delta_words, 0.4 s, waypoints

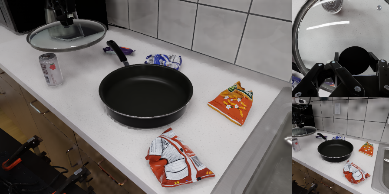R -280 237 756, 1 100 1, -75 0 67, 59. Camera 423, 0 60 80, 100 0 0

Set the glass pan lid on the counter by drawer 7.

R left 67 down 7 away 63 tipleft 1 close 41
